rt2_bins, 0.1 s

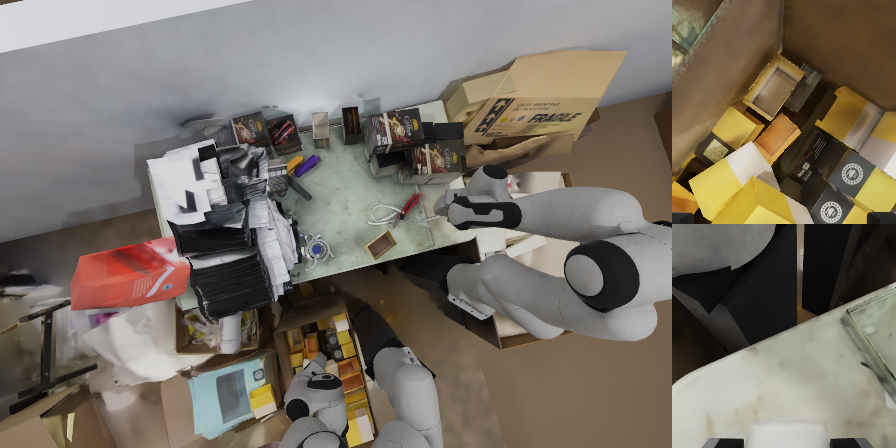R 189 -349 71, -27 31 -91, 85 53 -7, 37. L 213 450 -22, -1 0 -100, 5 -100 0, 74. Camera 448 41 1137, 6 -7 -100, -74 -68 1

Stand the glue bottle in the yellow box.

0 132 136 133 132 134 133 143 128 128 128 128 128 128 14
